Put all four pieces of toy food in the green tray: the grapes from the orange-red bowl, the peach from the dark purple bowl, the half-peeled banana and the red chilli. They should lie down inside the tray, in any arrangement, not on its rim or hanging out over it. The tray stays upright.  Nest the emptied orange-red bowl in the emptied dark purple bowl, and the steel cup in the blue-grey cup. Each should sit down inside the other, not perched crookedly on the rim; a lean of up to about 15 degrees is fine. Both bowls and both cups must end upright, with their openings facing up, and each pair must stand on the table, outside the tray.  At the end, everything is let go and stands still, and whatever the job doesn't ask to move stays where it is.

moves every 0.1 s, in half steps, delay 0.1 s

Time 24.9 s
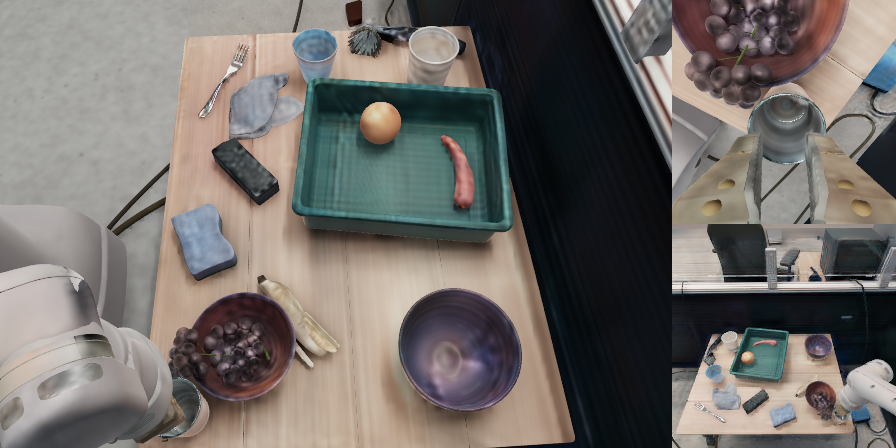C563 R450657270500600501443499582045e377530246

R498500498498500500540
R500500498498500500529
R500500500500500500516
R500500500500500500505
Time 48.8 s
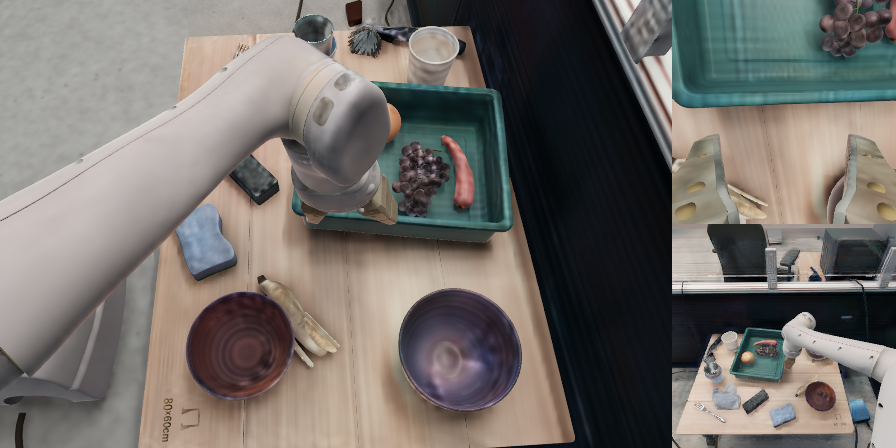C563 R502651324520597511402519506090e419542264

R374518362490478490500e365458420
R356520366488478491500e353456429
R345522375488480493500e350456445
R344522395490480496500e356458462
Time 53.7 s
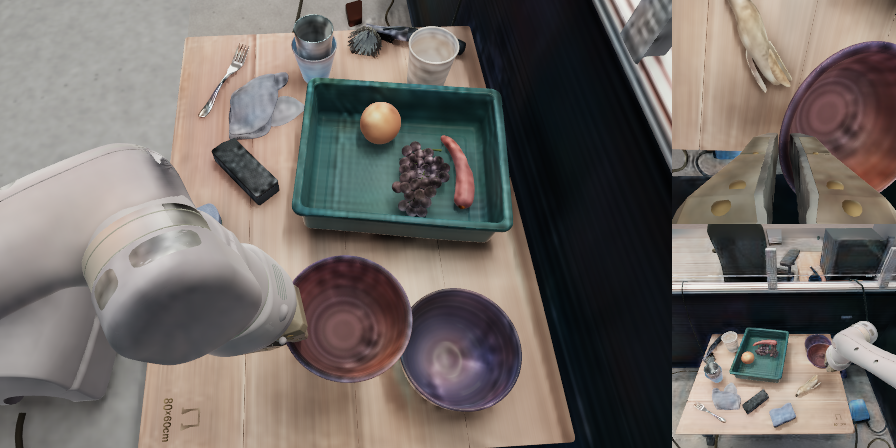C563 R487636286525597506406526476008e390530252

R502496502
R502496502
R502496502
hold
R520500499e514508501
R564508497502500498492e550528502
R614526497e594556506
R642544498e625578518
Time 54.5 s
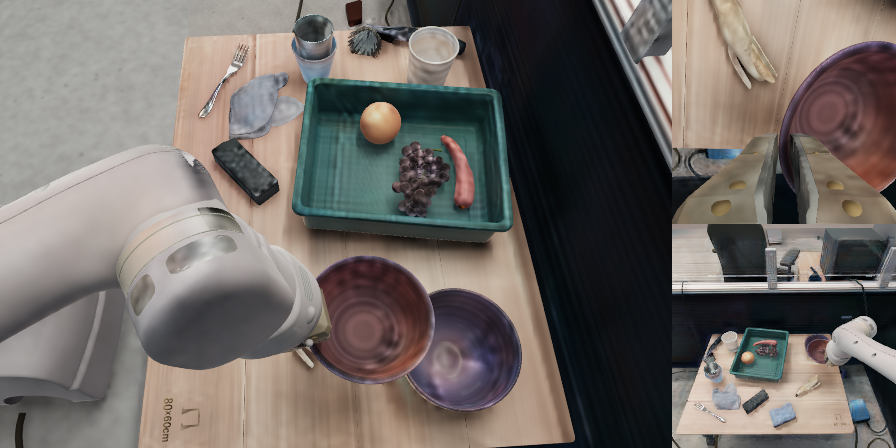C563 R500636284526596507407527477008e398535253

R644556502e631584528
R618558503500498504492e613576533
R576544505e575552527
R530524507e533524513
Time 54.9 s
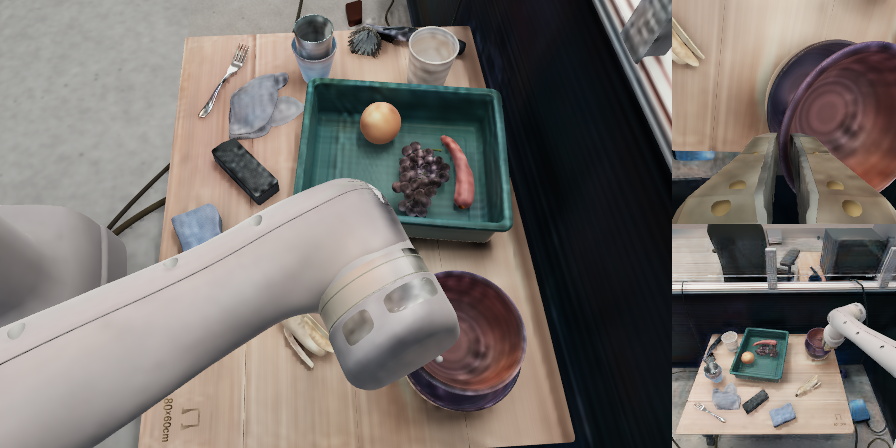C563 R524644284525597507406526476008e417547257

R506510502
R500504498
R498504498
R498504498
R498504498
R498504498
hold
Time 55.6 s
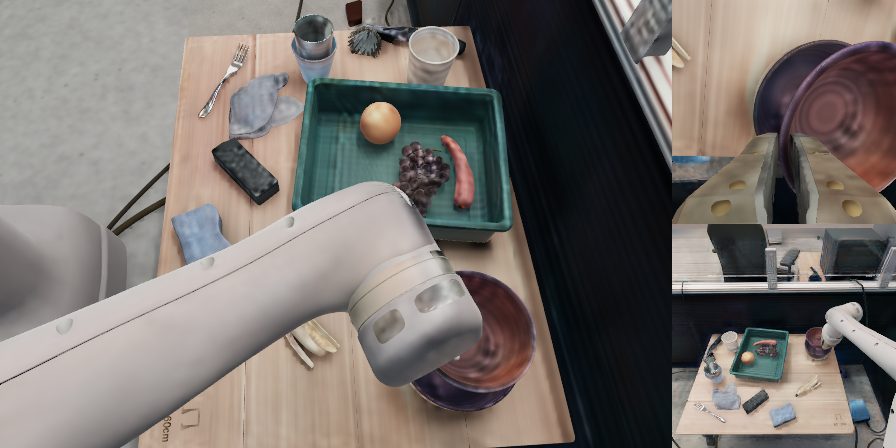C563 R525645284525597507406526476008e420550258

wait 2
R500520500
R500536500
R498540500
R500532500
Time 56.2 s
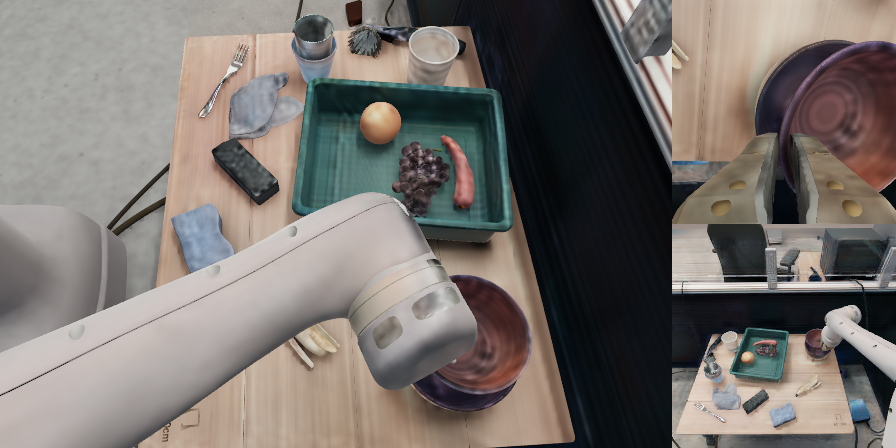C563 R525651284525597507406526476008e421551258

R500524500
R500520500
R500516500
R500512500
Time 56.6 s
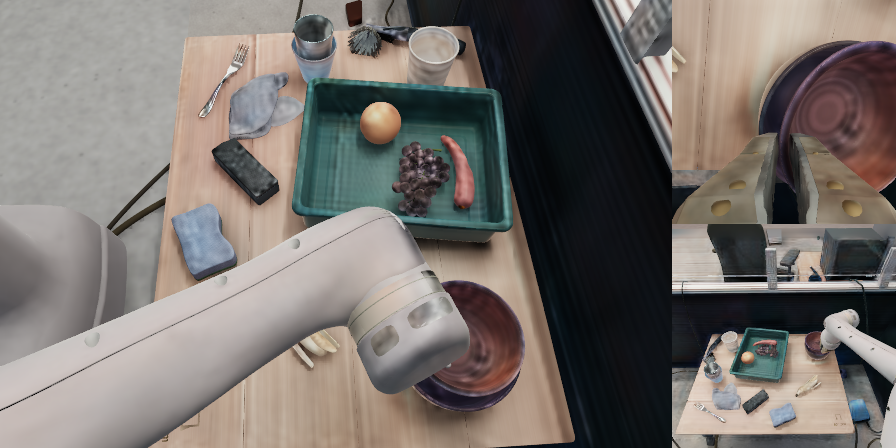C563 R525655284525597507406526476008e422553257

R500512500
R502512500
R500512500
R500508500
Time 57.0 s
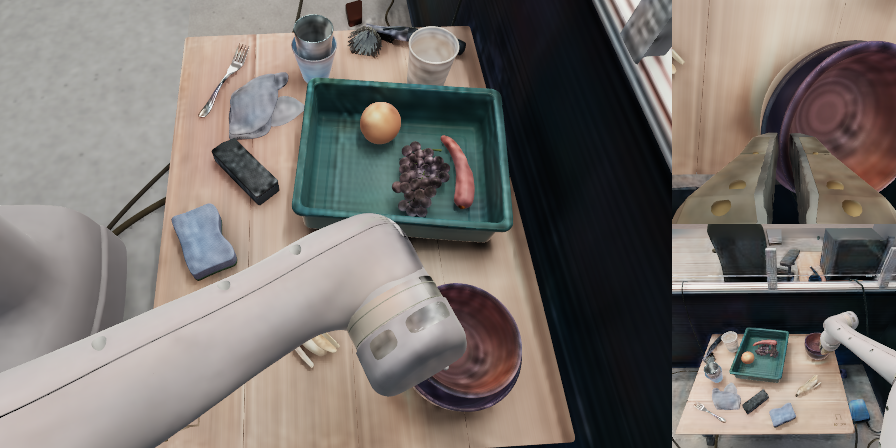C563 R524657284525597507406525476008e423554257

R502504500
hold
hold
hold
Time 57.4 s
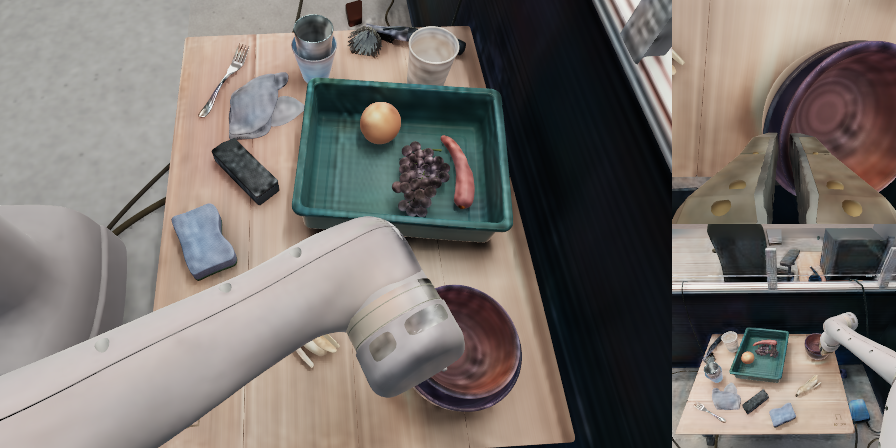C563 R524658284524597507406525476008e423555257

hold
R502498500498500498540
R502496502498500498540
R498458504500500500537
R500418502500500500517
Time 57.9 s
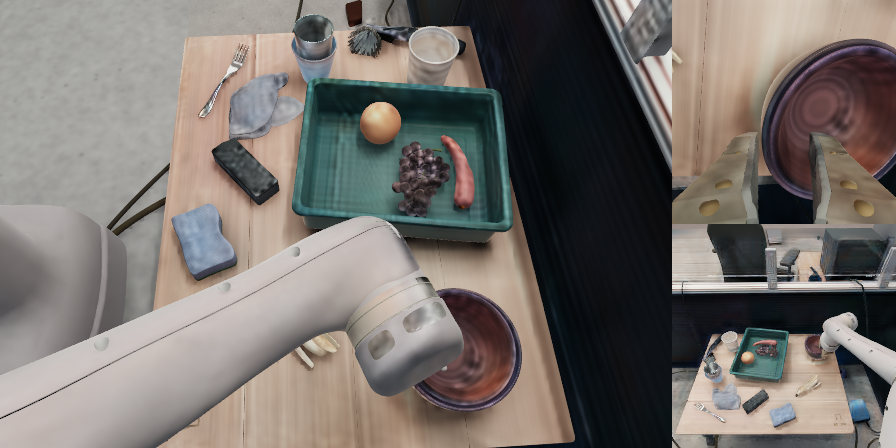C563 R524656284524597506406525476049e422554257

R506434502500500498505
R506474502
R500498504
R498498504
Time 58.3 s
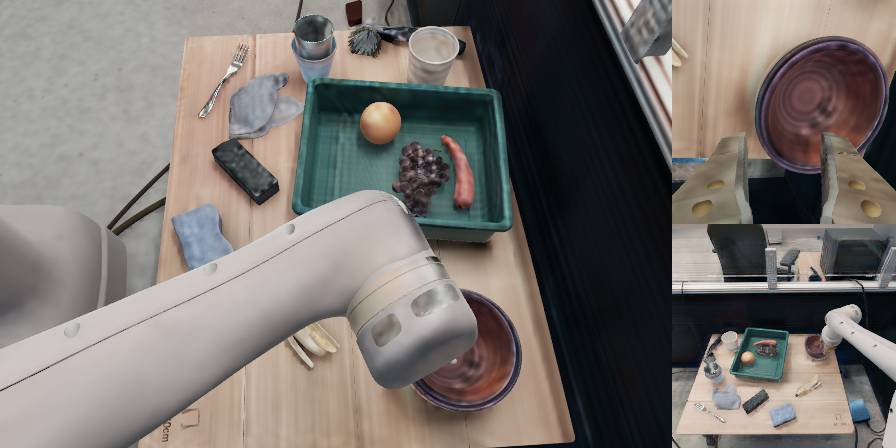C563 R525648284525597506406526476053e421550258

R498498504
R500498504
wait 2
R483512517498496504500e500498502
R438542549495486512500e498496502
R382574583493474522500e494492502
R340588595491466526500e492490502
R324582582489466526500e492490502
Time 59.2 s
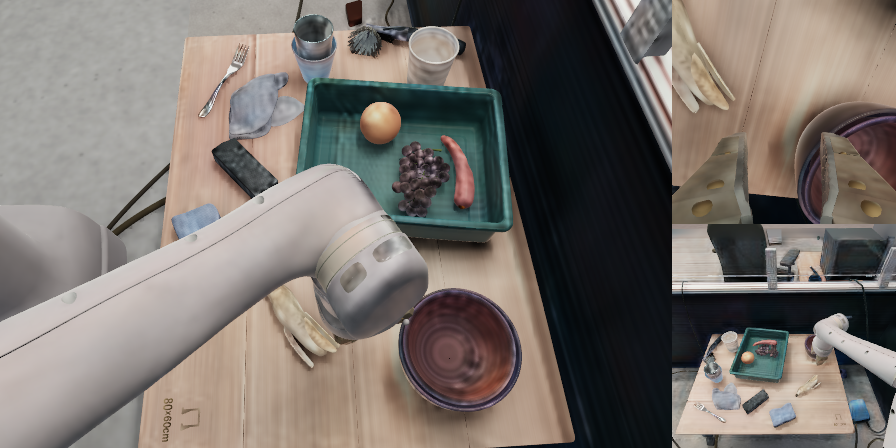C563 R503661299511599505409512460053e420549259

R343564559489470522500e492490502
R397538529491480514500e496494502
R460512508496492504500e496496500
R494500498
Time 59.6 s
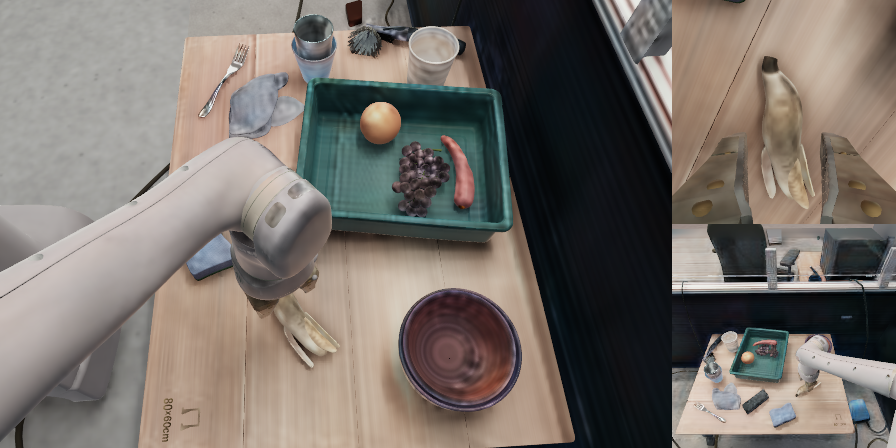C563 R481670308500600500416500446053e419548259

hold
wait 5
R500522500e510512500
R500564500e526536501
R494580500e532544501
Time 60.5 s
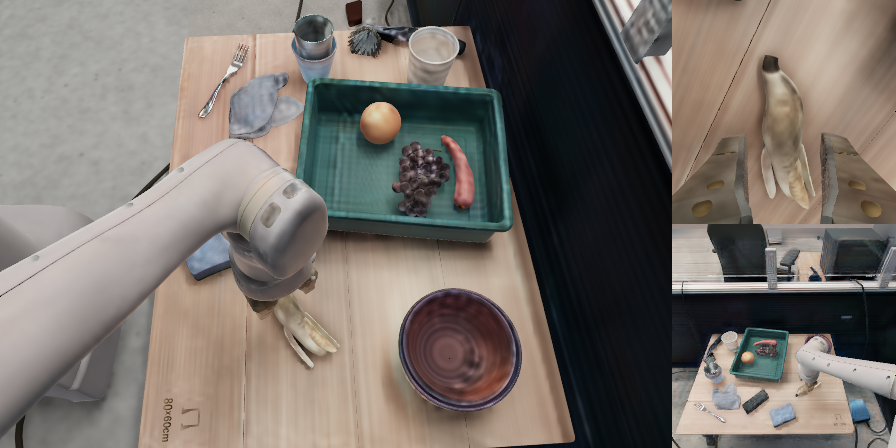C563 R482674307502600500415501447053e420549259

R490550502e522528501
R496516502
R500506502
R500506500
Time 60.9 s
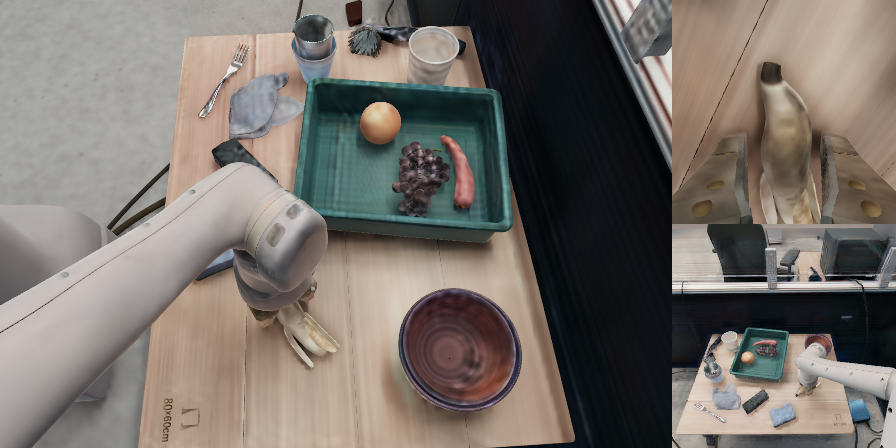C563 R481680307501600500415500447053e423553259

R498504500
R500504500
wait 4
R500500500500500500460
R500500500500500500460
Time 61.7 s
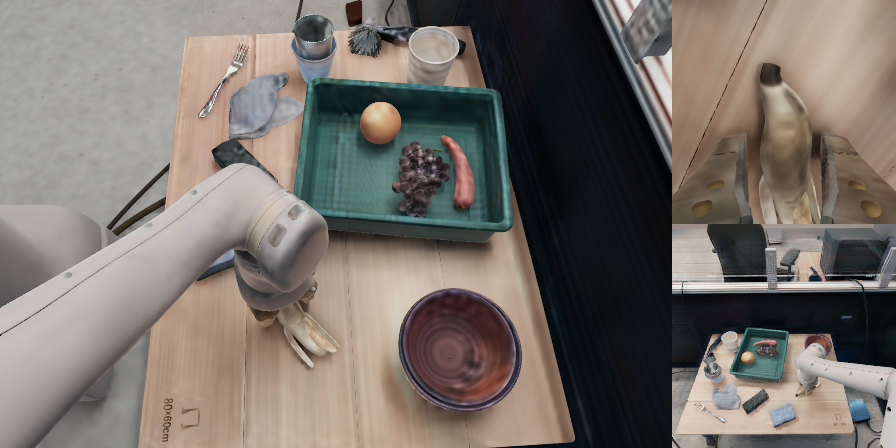C563 R481681307500600500415500447040e423553259

R500500500500500500460
R498500500500500500463
R500500500500500500463
R500500500500500500463
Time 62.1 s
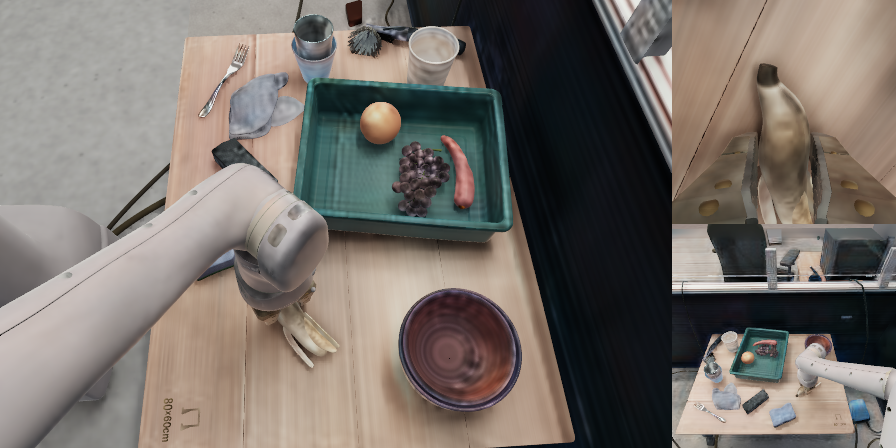C563 R481681307500600500415500447038e423553259

R500480500
R500460500
R506448506
R508450510500504500490
R517444531500508500490
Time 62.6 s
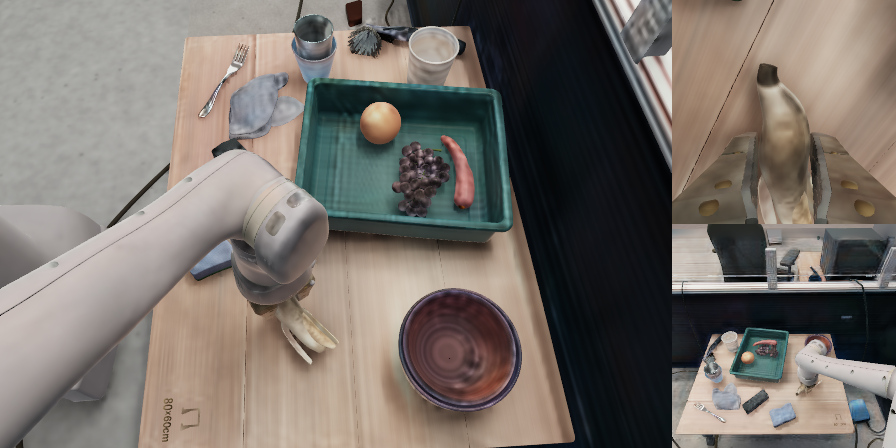C563 R481673308499600499415499448038e422549260

R526438551500512498490
R533432572502514498490
R537434580500516498490
R538434584500516498490
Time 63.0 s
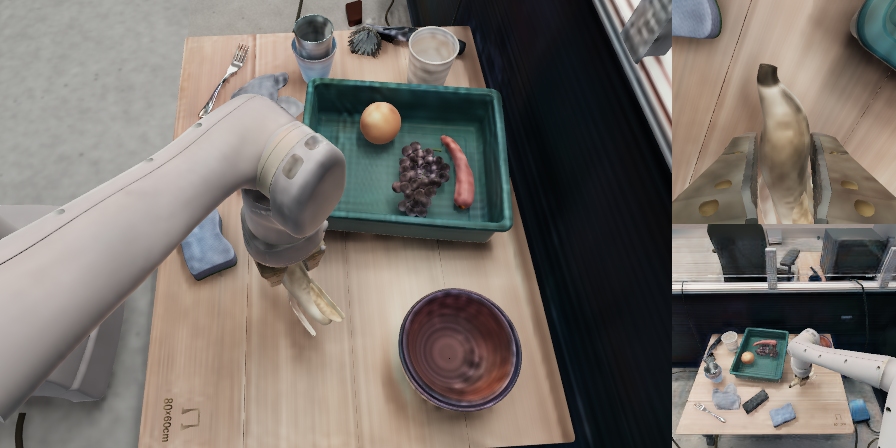C563 R486662319499600499409499458038e424546266

R536434588502514498490
R524458553500508498490
R509482522
R500496502
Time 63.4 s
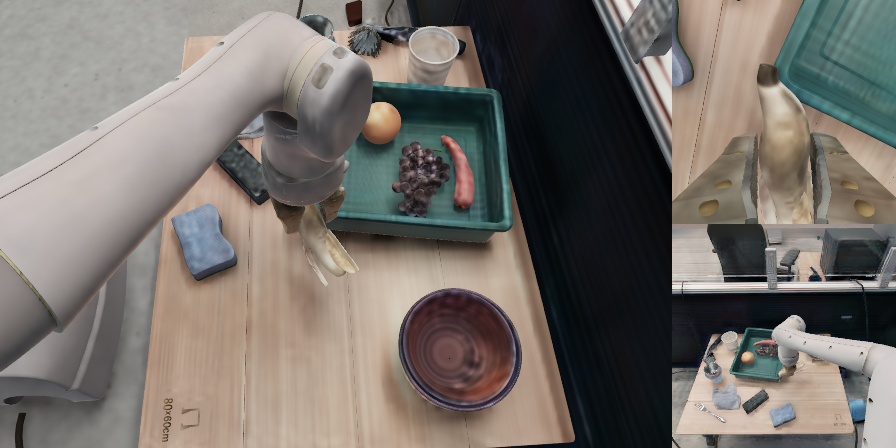C563 R491654330500600499407500464038e428544273

R502496500
R502496500
R502496500
hold
hold
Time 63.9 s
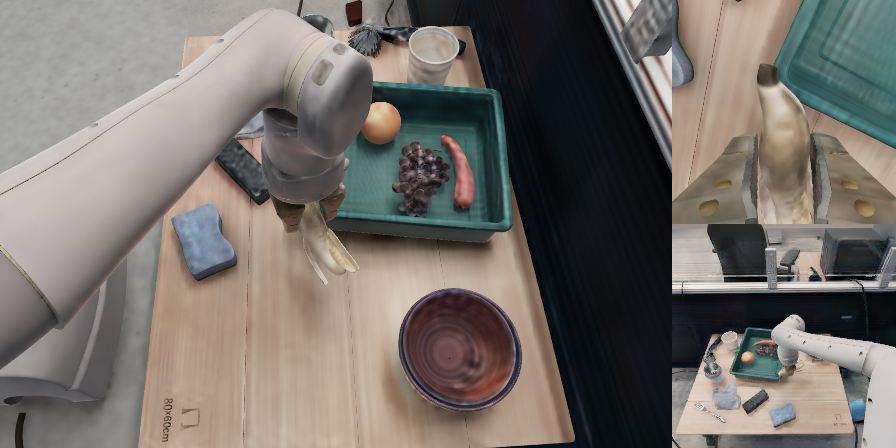C563 R491653330500600499407500464038e429544274

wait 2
R513500521502504500490e513506513
R543502574502512500490e550522550
R570508639502522500490e588540600
R574516683500524502490e602552635
